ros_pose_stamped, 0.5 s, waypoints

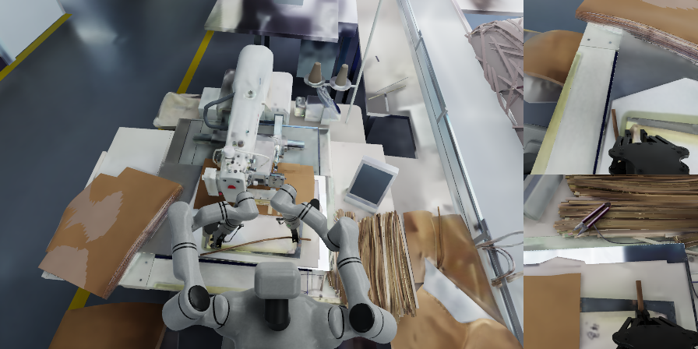R 352 -81 39, 0 -23 -97, -100 1 0, 7. L 304 260 38, -8 43 -90, 98 18 0, 21. Camera -147 42 1201, 57 3 -82, 8 -100 1
right_pose: {position: {x: 0.3524, y: -0.0807, z: 0.0385}, orientation: {x: 0.698, y: -0.707, z: 0.080, w: 0.083}}
right_gripper: {position: 0.0068}
left_pose: {position: {x: 0.3042, y: 0.2604, z: 0.0376}, orientation: {x: -0.626, y: -0.748, z: -0.143, w: 0.170}}
left_gripper: {position: 0.0212}

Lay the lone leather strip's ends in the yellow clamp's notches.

right_pose: {position: {x: 0.3542, y: -0.0829, z: 0.0259}, orientation: {x: 0.707, y: -0.696, z: 0.087, w: 0.088}}
right_gripper: {position: 0.0000}
left_pose: {position: {x: 0.2834, y: 0.2530, z: 0.0317}, orientation: {x: -0.595, y: -0.770, z: -0.142, w: 0.179}}
left_gripper: {position: 0.0211}
